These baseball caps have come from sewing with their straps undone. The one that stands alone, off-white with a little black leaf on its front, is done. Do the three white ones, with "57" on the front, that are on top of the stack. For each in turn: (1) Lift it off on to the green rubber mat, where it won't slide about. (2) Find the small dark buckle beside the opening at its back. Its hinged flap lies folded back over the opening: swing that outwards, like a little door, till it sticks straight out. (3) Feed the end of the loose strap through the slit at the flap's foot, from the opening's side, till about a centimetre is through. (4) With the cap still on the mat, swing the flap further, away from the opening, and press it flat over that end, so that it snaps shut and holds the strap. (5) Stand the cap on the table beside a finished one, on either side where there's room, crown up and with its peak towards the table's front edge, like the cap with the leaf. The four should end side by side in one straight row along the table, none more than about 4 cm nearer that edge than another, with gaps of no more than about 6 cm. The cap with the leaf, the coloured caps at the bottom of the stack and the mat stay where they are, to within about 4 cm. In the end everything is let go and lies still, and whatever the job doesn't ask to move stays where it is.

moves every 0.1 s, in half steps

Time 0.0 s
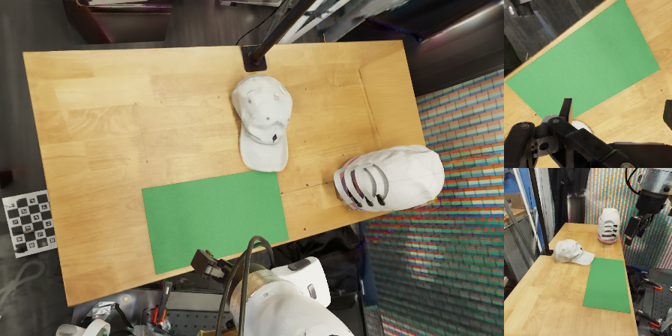C567 R544649227505599514409498541084e540573098

R528500510498488499466
R557500520497474497466
R568498524497470497469
R582498531497466497478
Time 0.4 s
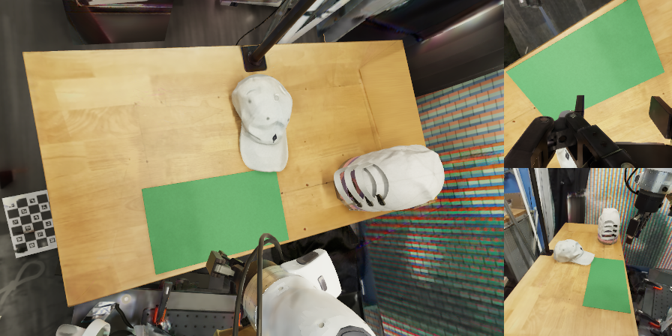C567 R550650228504599513405500531058e542571100

R591496536495462496487
R583492535495466496500
R588490539495464496500
R593490543496462494500
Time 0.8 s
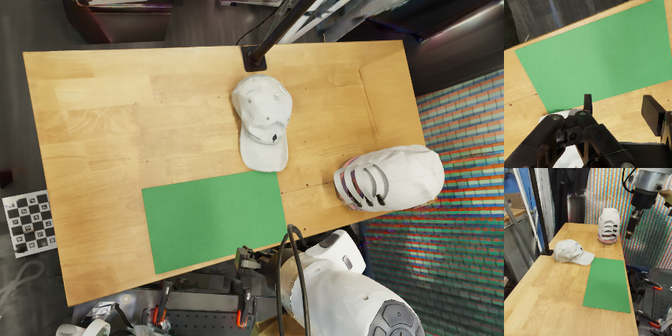C567 R561650232503599512401502514050e545568105

R586490538496466494500
R590490540494464494500
R594490541494462494500
R586490538496464494500
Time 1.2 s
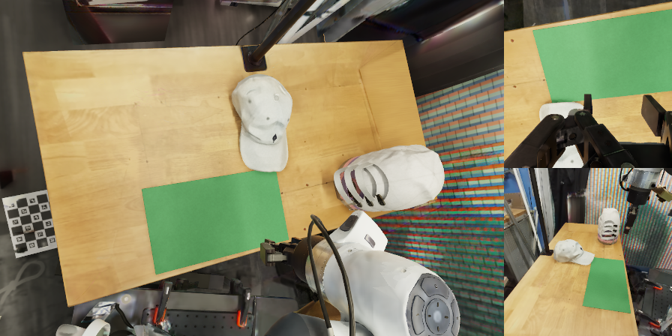C567 R572650236503599511400504495050e548564112

R592492540496464494500
R596492540496462494500
R589490537496464494500
R594490539496464494500
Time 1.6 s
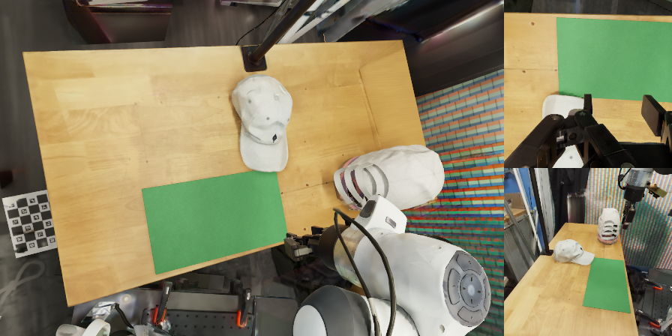C567 R584650240503600509403505477050e551561119

R598490542494460494500
R588492539496464494500
R591492542494464494500
R595492544494460494500
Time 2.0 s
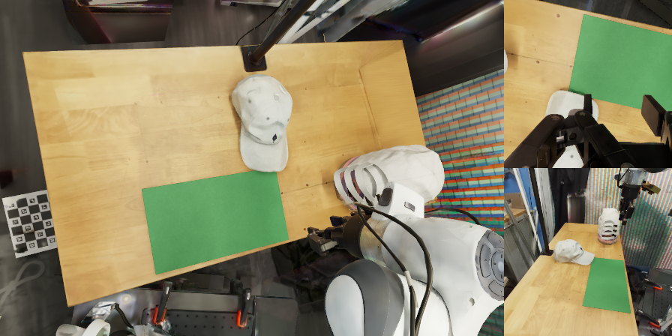C567 R594650243504600508408506462050e554560126

R586492540496464494500
R589492542496462494500
R593492543496460494500
R586490540496464494500
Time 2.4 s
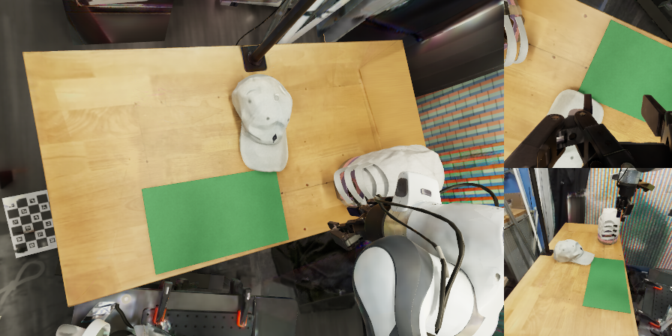C567 R608650247504600507418507443050e557558135

R591490542494464492500
R593492543494460492500
R586492540494464494500
R589492542494462494500
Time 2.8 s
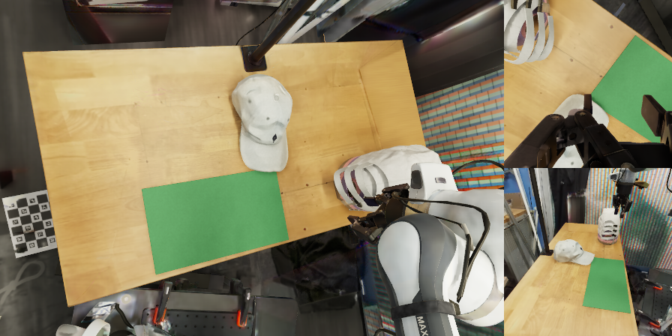C567 R620650251506600506430508429050e560558144

R593490543496460494500
R581490541495464496500
R585490542496464499500
R588490545494462498500
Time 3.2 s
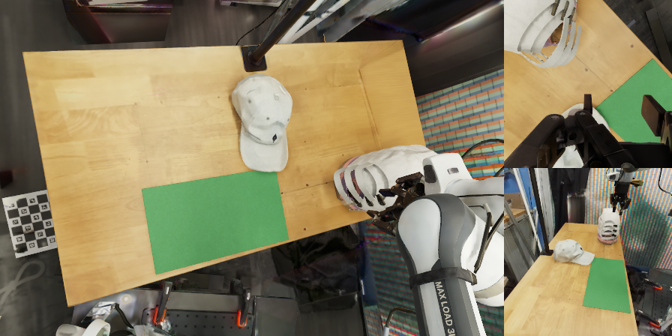C567 R632649255508600505445509417050e563559153

R579490540494466498500
R586492540494464498500
R590492540494462498500
R583490535494466500500
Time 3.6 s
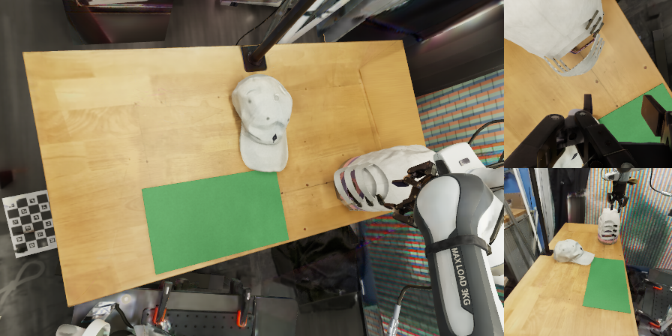C567 R641649260510599505460508409050e565561161

R589490535494464500500
R593490538494462500500
R585490536494466498500
R589492537494464498500
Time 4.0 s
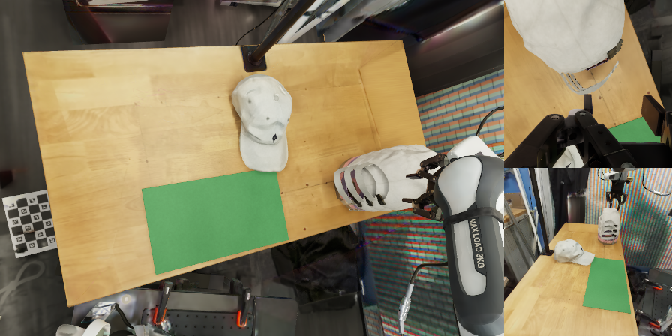C567 R655649264511599504479506402050e569565172

R592492540494462498500
R582492537496466501500
R588492539496464501500
R586492540496464501500
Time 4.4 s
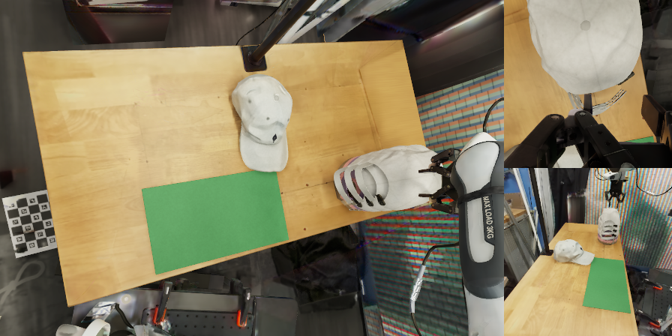C567 R666649267513599503497503400050e574569180

R579492540496466499500
R558492535497476501500
R548492532497480501500
R541492529499480502500
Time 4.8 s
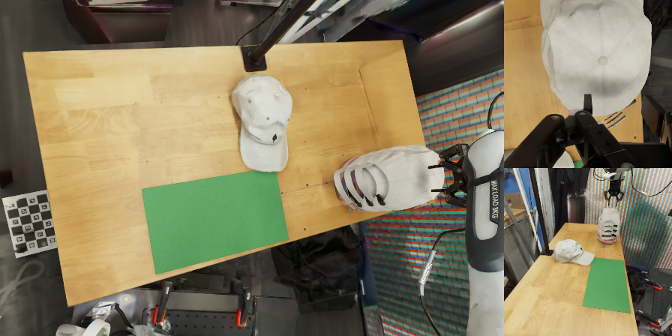C567 R675649270514599502510501401050e579575186

R539490528499482502500
R536490525501484503500
R531490521501486503500
R527492520501488504500
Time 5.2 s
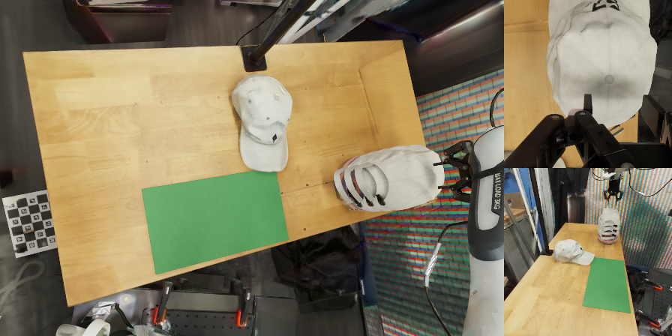C567 R679649272515599502517499401050e582578189

R523492519501490504500
R523492519501490504500
R523492519503490503500
R518492517503492503500e532518500
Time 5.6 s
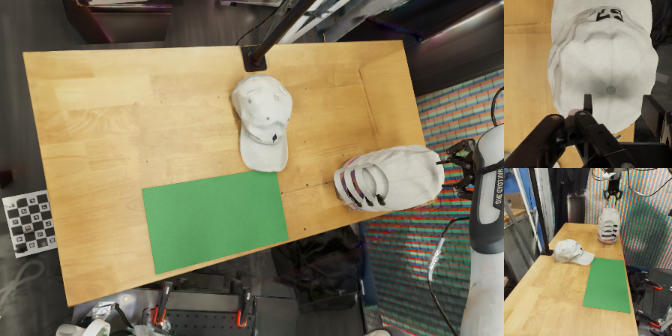C567 R682649273515599502521498402050e584580190

R510492514503494503500e527514497
R507490509
R509488503
R508488503
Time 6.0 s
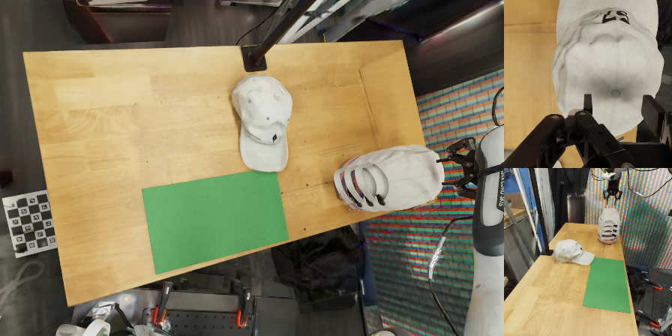C567 R683649274514599503523500403050e586581190

R506488502
R506490502
R506494502
R504500501
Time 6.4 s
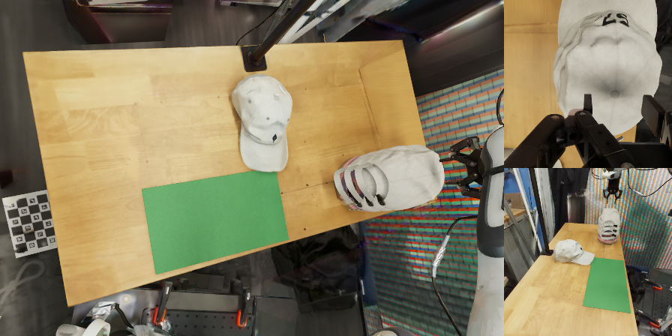C567 R684648275514599504524500403050e587581190

hold
hold
hold
hold
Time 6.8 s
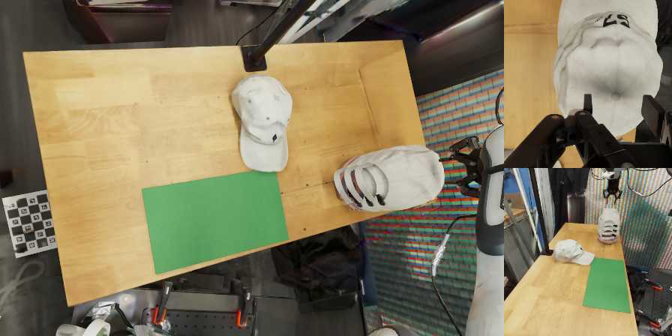C567 R684648275514599503524500403050e588582190

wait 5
R504522499499498502500
R513548500499496502500
R513568500
R512580502
R509572505
